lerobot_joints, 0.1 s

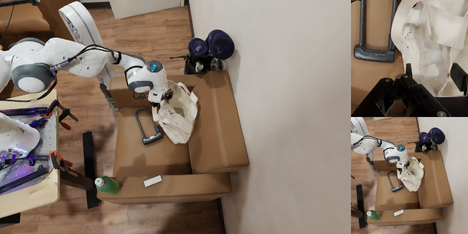R joints 8 56 -8 -78 11 137 72, 740 28 60, 6 2 -100, 97 25 6, 57. Camera 646 -557 1054, 13 44 -89, 96 -28 0
{"j1.pos": 8.2, "j2.pos": 56.1, "j3.pos": -8.0, "j4.pos": -78.0, "j5.pos": 10.5, "j6.pos": 137.0, "j7.pos": 71.8, "grip.pos": 65}

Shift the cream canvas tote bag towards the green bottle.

{"j1.pos": 7.9, "j2.pos": 60.0, "j3.pos": -7.7, "j4.pos": -74.1, "j5.pos": 10.7, "j6.pos": 138.5, "j7.pos": 71.5, "grip.pos": 65}
